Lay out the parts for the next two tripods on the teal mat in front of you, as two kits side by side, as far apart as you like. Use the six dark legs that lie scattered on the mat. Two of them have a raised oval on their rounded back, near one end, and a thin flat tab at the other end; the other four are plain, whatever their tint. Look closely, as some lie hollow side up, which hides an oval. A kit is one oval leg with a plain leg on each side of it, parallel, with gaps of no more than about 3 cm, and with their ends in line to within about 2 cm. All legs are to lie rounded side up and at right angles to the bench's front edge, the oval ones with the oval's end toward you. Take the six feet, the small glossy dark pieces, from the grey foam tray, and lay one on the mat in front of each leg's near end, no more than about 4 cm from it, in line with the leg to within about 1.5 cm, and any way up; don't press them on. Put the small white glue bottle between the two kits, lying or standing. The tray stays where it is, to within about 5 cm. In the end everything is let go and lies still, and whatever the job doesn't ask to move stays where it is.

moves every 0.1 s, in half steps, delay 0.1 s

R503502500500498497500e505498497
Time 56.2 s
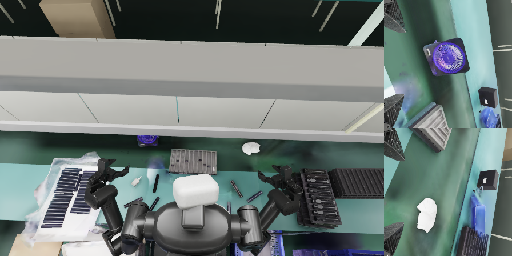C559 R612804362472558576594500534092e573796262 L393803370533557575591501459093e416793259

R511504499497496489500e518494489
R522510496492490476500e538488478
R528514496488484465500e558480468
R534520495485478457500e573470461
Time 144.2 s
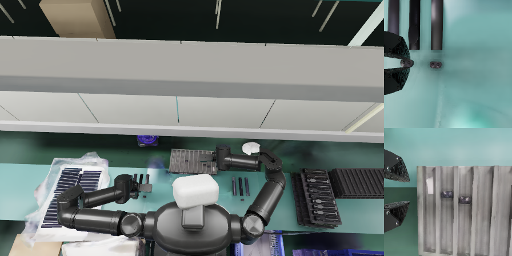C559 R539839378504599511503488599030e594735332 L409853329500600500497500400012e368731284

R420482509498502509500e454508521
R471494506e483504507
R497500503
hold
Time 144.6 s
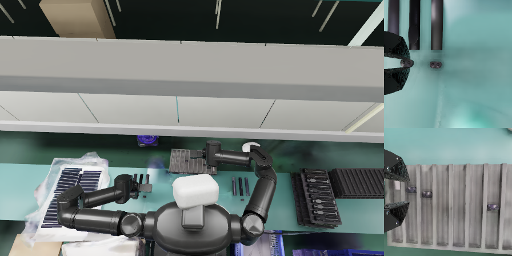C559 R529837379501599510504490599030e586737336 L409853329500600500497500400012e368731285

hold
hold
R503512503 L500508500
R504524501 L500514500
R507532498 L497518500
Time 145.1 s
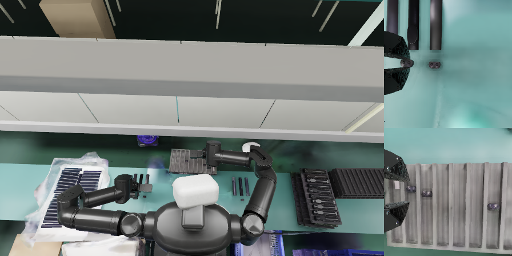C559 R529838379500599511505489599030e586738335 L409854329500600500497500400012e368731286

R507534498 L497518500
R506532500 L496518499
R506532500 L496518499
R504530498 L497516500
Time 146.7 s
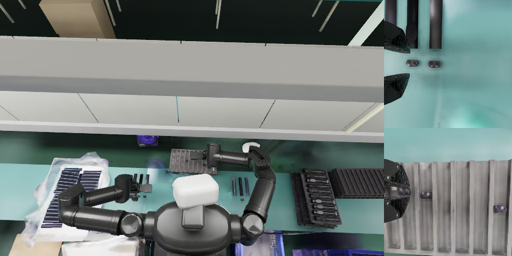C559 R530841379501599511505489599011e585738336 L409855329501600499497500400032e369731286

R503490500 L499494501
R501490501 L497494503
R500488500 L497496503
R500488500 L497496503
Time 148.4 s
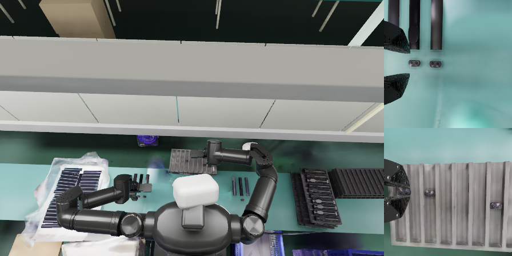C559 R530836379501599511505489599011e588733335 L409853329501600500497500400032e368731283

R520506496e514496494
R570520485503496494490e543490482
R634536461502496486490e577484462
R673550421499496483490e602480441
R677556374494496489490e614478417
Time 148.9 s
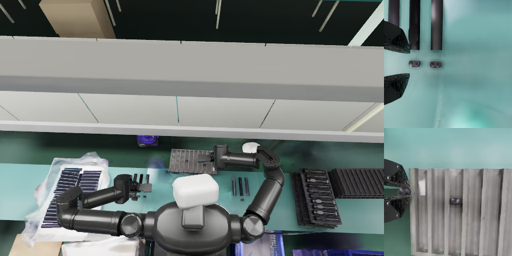C559 R552843371507599512501488599011e599730328 L409853329501600500497500400032e368731283

R655554333487496496490e615480399
R611546310485500505490e602484390
R558532313485504514490e582490393
R518518345487506515490e559496410
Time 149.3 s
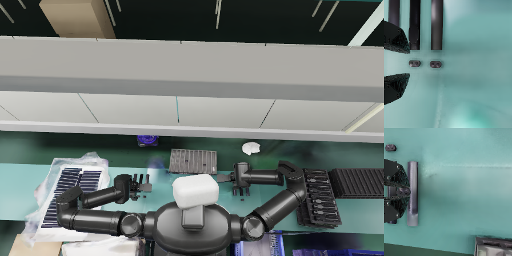C559 R575852336505600504501496600011e618728310 L409853329501600500497500400032e368731283

R500506404493504510490e532500443
R496502462e513500477
R498500496
R499498504
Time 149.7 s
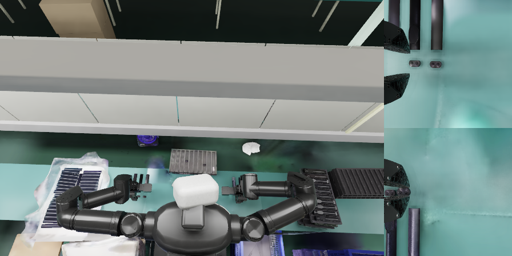C559 R575853323500600500503500600011e624727301 L409853329501600500497500400032e368731283

R499498504
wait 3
L496498507500500503500e502498510
L484498526502504507500e504498525
L476494557504508514500e510496549
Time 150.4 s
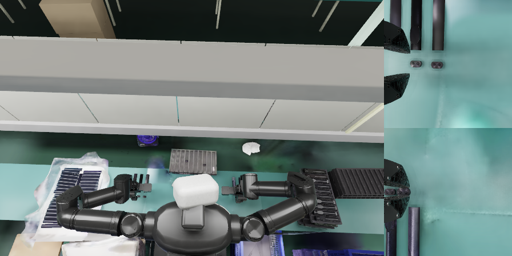C559 R575853324500600501503499600011e624727301 L407853331498600500496500400032e369731287

L471490584504510520500e518496573
L482484613508512521500e529500590
L500478635511512521500e540504603
L531476648512512519500e556512612
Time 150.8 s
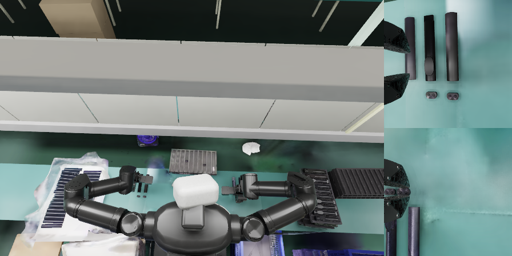C559 R575853324500600501503499600011e624727301 L402850351484599505490504401032e375731302

L570474656514512515500e573522616
L612474651515510508500e588532614
L649476636513506501500e599540605
L680482610509504492500e613548593
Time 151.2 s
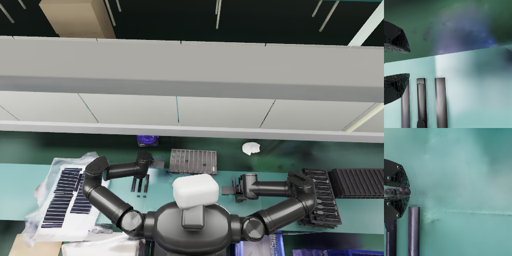C559 R575853324500600501503499600011e624727301 L420845381477596515484512402032e390736323

L702486584508500485500e618552578
L708488552503498481500e620552561
L707490521497496479500e617550546
L693490501493494478500e611548529
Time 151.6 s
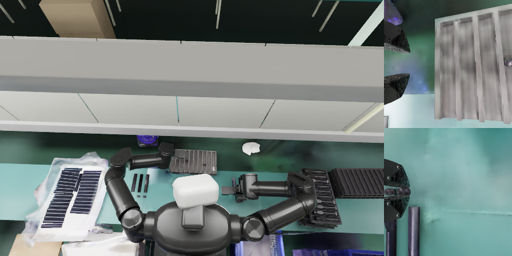C559 R575853324500600501503499600011e624727301 L459842393487598518487516402032e412746336

L671490486490492478500e599542519
L640492478490492481500e581532508
L606494477492496485500e561522504
L564496482492498491500e537514501
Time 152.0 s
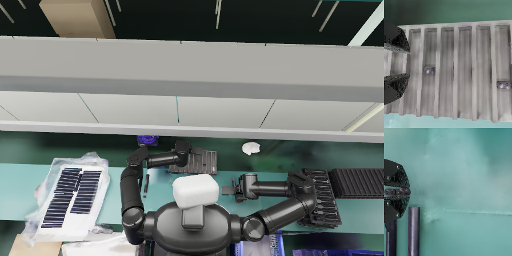C559 R575853324500600501503499600011e624727301 L488840390499599512494512401032e428752339

L526498491e516506501
L507500498
L505500497
L505500497
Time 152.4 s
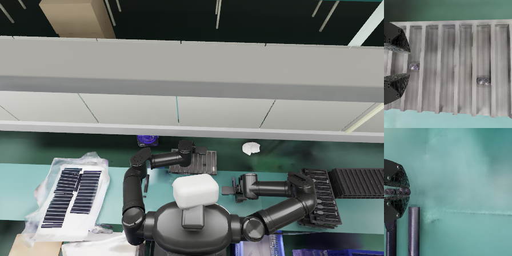C559 R575853324500600501503499600011e624727301 L490840389500599510495510401032e431754339

L505500497
hold
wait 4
R500510500 L500512497
R499518501 L500522497
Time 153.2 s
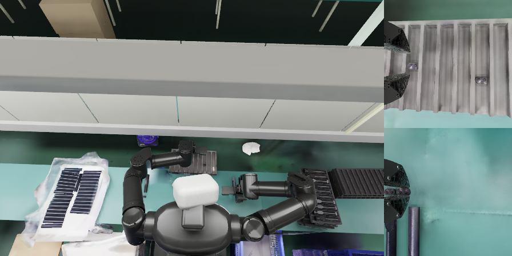C559 R575853324500600501503499600011e624728302 L491841389501600510495510401032e432754339

R497522497 L498528496
R497520497 L500524497
R497518497 L500522497503498500500
R499516499 L500518500
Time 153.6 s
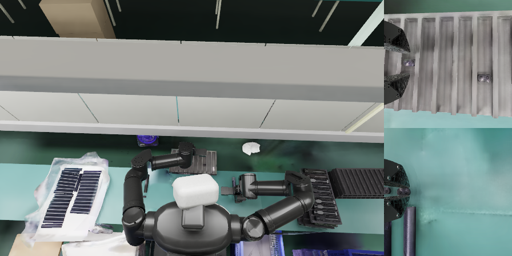C559 R574857324500600501503499600011e622729304 L491846388500599510495510401032e432757338

R499514499497500500515 L500516500500500500468
R500512497497500500515 L500512503500500500468
R501508499500500500513 L500506503500500500477
R500504497500500500506 L500502503500500500489
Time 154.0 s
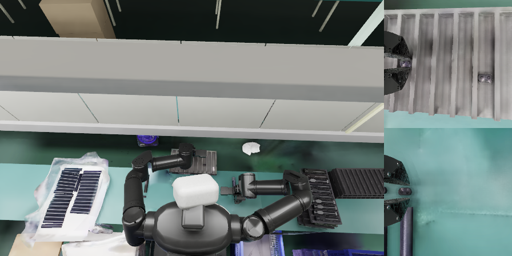C559 R574859325500600500503500600023e622730305 L491848388501600510496510401012e432758337

R500490497 L500490503501502501489
R500478497 L500478503501502501489
R499472499500500500507 L500470503
R501470499500500500507 L497468503
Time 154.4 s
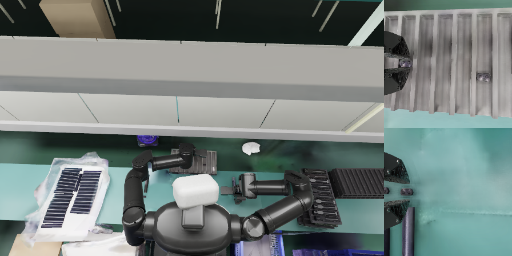C559 R574856325500600500503500600026e623729303 L491845388500600510495510401012e432757338

R501472499500500500505 L496470502
R501484499 L497482503
R499496499 L497494503
hold
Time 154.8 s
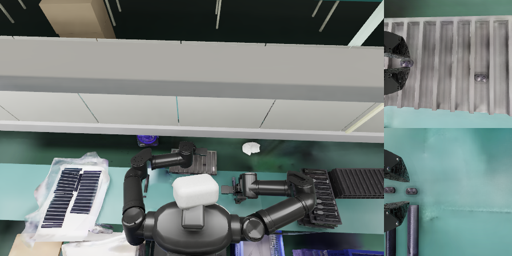C559 R574852325500600501503499600030e624727302 L491841388500599510495510401012e431755339

R501500496
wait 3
L492498506e493498499
L468500517506504503490e477494498
L435502533510508507490e455488497
L400504542511512512490e436480494
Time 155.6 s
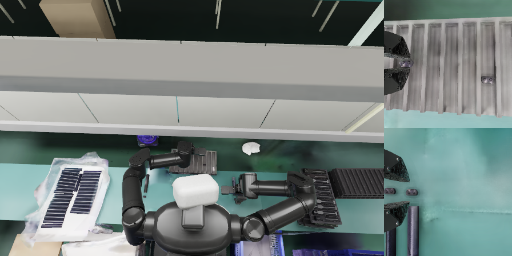C559 R574852324500600500503500600030e624727302 L485841391499599513492513401012e426753338

L369504544512516516490e418472486
L345506538511518518490e402466477
L326506524510520519490e392460465
L310506502505520521490e385456451
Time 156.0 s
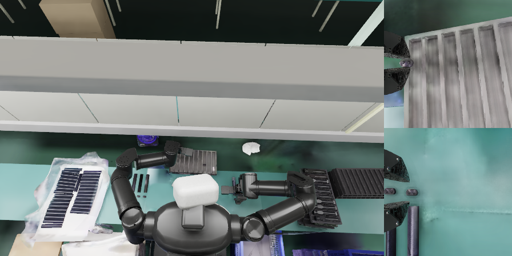C559 R574852324500600500503500600030e624727302 L456842399490597522477519405012e408747333

L306510474498520520490e385454437
L307514446494520516490e386452420
L317516417489518512490e391454405
L336520386485516508490e403460392
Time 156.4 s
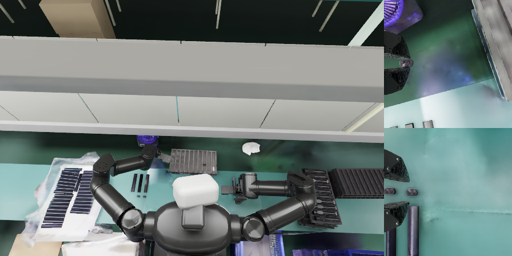C559 R574852324500600500503500600030e624727302 L423844392483596522462514409012e389739321

L364522365482514502490e416466384
L394526349481512497490e431472379
L426526343481510491490e445478378
L459524342482508487490e461486382
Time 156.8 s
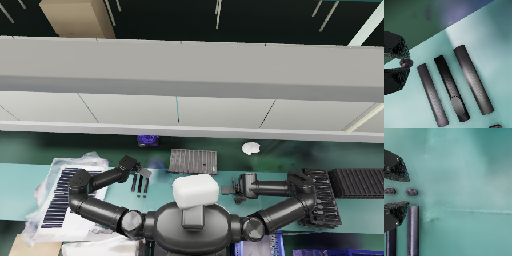C559 R574852324500600500503500600030e624727302 L397849360486598510452502413012e372732296

L485520358485506484490e474492391
L503518374488506484490e485496406
L511512400491504486490e491500423
L517508427492502488490e497504441
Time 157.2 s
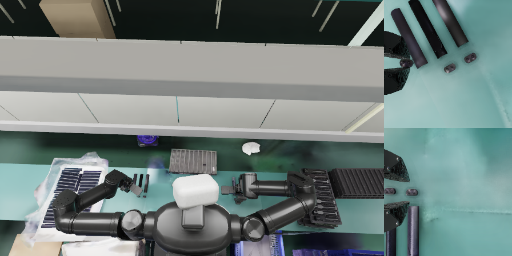C559 R574852324500600500503500600030e624727302 L396853334496600502448500415012e367731277

L516504458497502492490e498504466
L505502483e501500487
L501500496
hold
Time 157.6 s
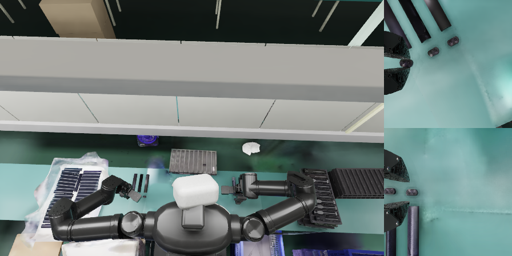C559 R574852324500600500503500600030e624727302 L398854329500600500448500415012e367731271

hold
hold
R501500514501498499500e493500510
R504498552504496493500e482502532
R502492606508494485500e464504561
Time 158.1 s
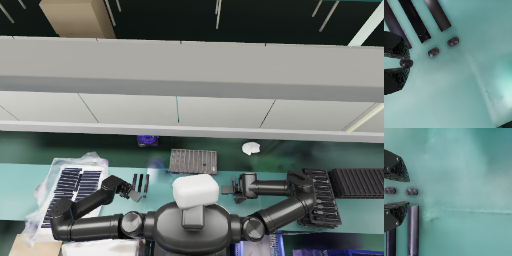C559 R575852328502600501502499600030e621727306 L398853329500600500447500415012e367731271

R481484650513492485500e444510584
R443474675516492488500e423516595
R404464677515496492500e405524597
R357456662513500501500e393530592
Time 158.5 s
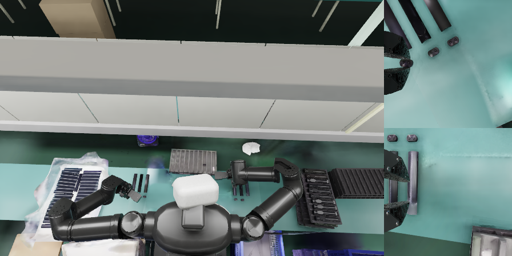C559 R566847360513599510497491600030e607730321 L398853329500600500447500415012e367731271

R329452631509504511500e388534577
R320452594504506517500e392534561
R333458557498508517500e401530545
R363468530497508516500e420526530
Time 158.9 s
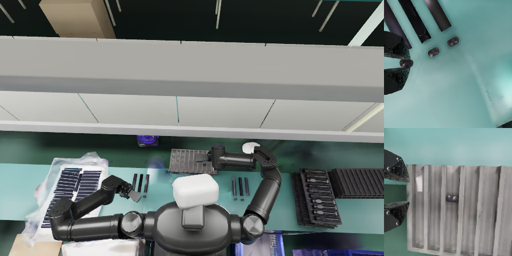C559 R533838380505599512502488599030e588735334 L398853329500600500447500415012e367731271

R414480512495506512500e451518515
R463494502497502506500e482508505
R492500503
hold
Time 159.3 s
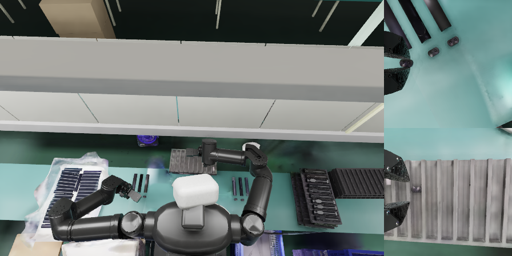C559 R523835382501599511504489599030e580738337 L398853329500600500447500415012e367731271

hold
hold
R499514499 L500506500
R499524499 L500512500
R501532499 L500516497
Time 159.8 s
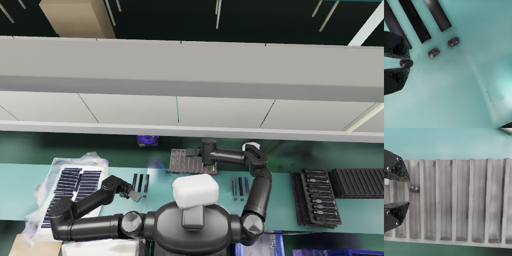C559 R522837382500599511504489599030e580739337 L398854330500600501447501415012e367731272

R500532500 L500516497
R501530501 L500516497
R500528500 L501514499
R501526501 L503512497
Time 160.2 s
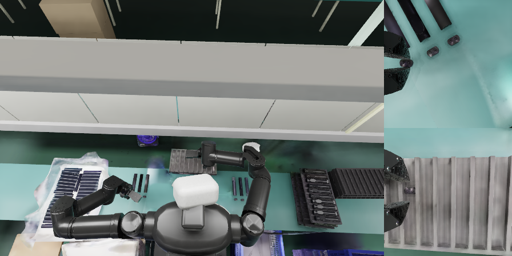C559 R522843382500599511504489599030e579742337 L397857330500600501447501415012e367731274

R500524500 L500512497
R501520501e490502502 L500512497
R500516500500502500469e492498503 L500510497497500500515
R503510503500502500469 L501510499497500500515
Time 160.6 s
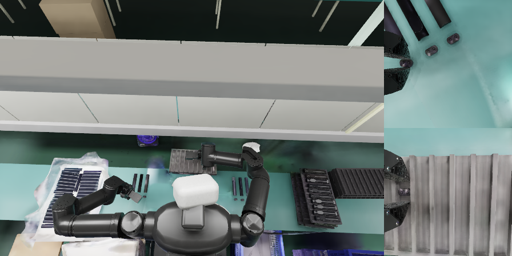C559 R522847381500599510505490599022e578743337 L397859329500600500447500415013e367731276

R502504504501500499478 L501508499500500500513
R503502505501500499489 L501504499500500500506
R504490504501500499489 L500490497
R504478504501500499489 L501476499
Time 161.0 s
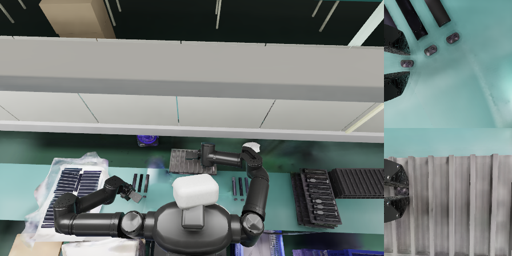C559 R522847381500600510505490599011e577743337 L397859329500600500447500415026e367731276

R502470504 L503470503500500500534
R499468504 L506468505501500499534
R500468503 L503470505501500499527
R500480503 L503480505503500500510
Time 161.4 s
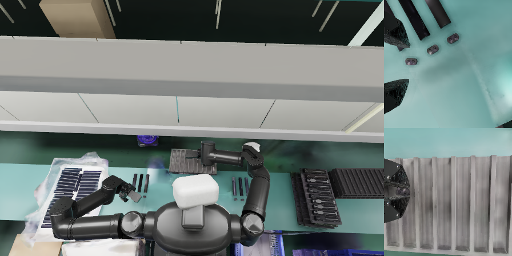C559 R522842381501599510505490599011e578740338 L397854328500600499447499415058e367731272

R499492501 L503492505
L504498501
hold
R509498505e508498497
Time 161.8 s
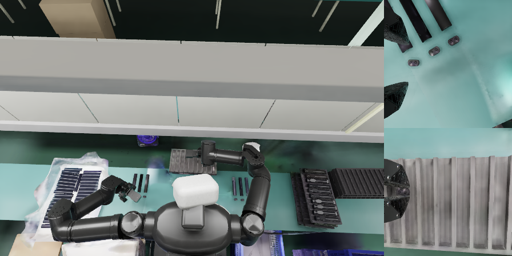C559 R522841382501599510505490599011e579739337 L397853329500600500447500415060e367731270

R532500515506498500490e525494493
R564504530510494498490e547490486
R600506536511492494490e567484476
R628506531511490491490e582480466
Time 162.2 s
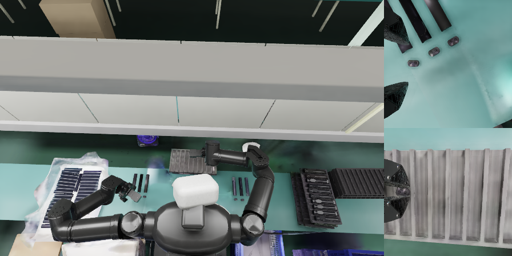C559 R533841387501599516501484599011e588737334 L398853329500600500447500415060e367731270

R648508517508486491490e594476452
R663510495507484490490e604472438
R670514467502482489490e606472420
R662516433495480490490e602474406
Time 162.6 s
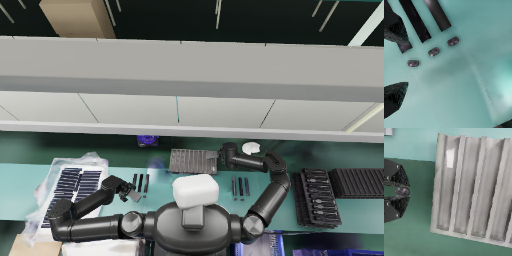C559 R564843387505598522487479597011e606733322 L398853329500600500447500415060e367731270

R652520402491478492490e596476393
R632524377490478493490e586480383
R608526355484478497490e572486377
R579526343482478500490e557492376
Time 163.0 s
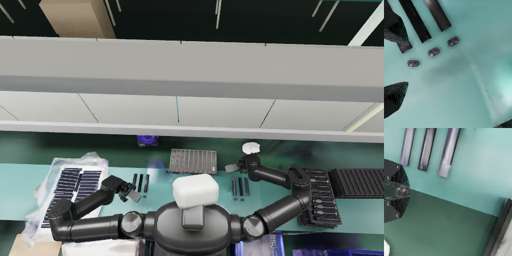C559 R591847364506599515470488594011e623729300 L398853329500600500447500415060e367731270

R554524344482480502490e543498380
R527522347482482505490e529502386
R510518366486484506490e519504401
R497514390489488506490e510506417
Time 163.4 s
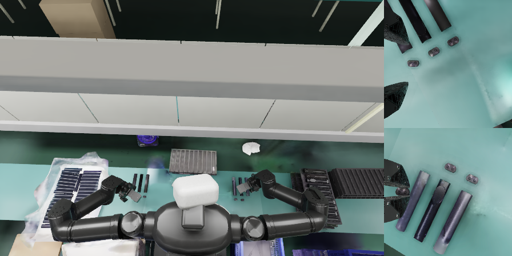C559 R598852335502600504456497590011e631729279 L398853329500600500447500415060e367731270

R492510415490492505490e504504442
R493506451495494503490e501504466
R496502483e501502484
hold
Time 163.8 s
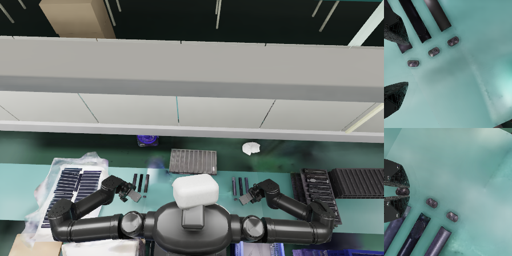C559 R597853323500600500453500588011e632730270 L398853329500600500447500415060e367731270

hold
hold
hold
R499510499
R499520499
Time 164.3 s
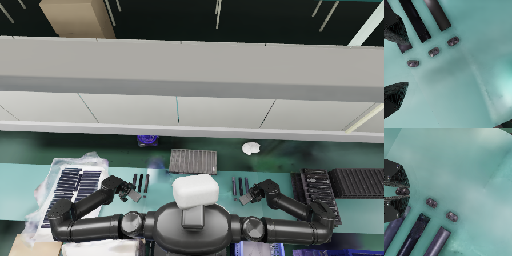C559 R597853324500600500452499588011e632730270 L398853329500600500447500415060e367731270

R498526496
R498524496
R500520497
R503516497499500499515
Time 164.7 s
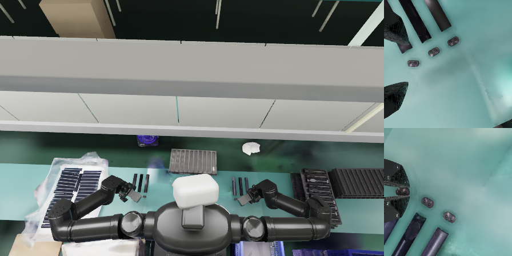C559 R596858323500600500452500588011e631730274 L398853329500600500447500415060e367731270

R503514497500500500515
R501496499500500500513
R503480497499502499506
R499470504500502500536
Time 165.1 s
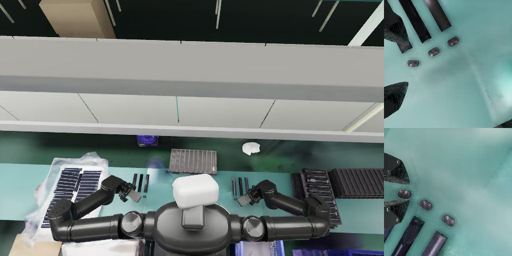C559 R597857322500600499453501588024e631730274 L398853329500600500447500415060e367731270

R499468507501500501535
R499470507503500500527
R500482506503500500511
R499494504
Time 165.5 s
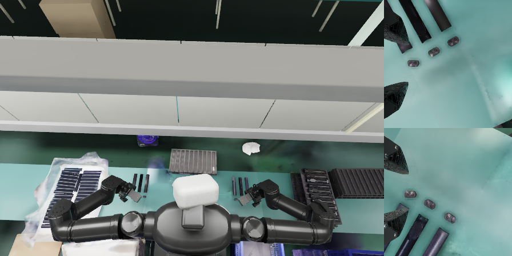C559 R596852323500600500453500588058e632730269 L398853329500600500447500415060e367731270

R502498504
R502500504
R502500504
hold
R516488515500506497500e501500496
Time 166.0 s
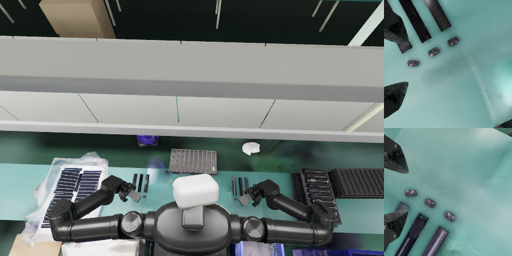C559 R596852323500600500452500588059e632730268 L398853329500600500447500415060e367731270

R550460540500516494500e500500482
R584424568501528496500e498502466
R595400580503536500500e498506460
R583398572506534503500e498510463
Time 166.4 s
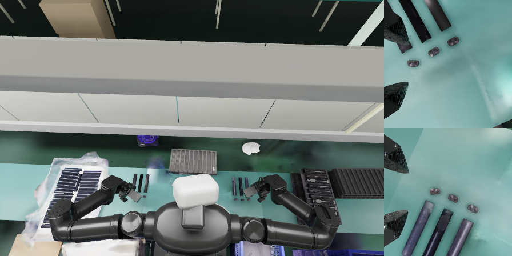C559 R610840332502600497468503595059e631730264 L398853329500600500447500415060e367731270

R552426547507522504500e496510475
R523466523504508501500e498504487
R506492505
hold
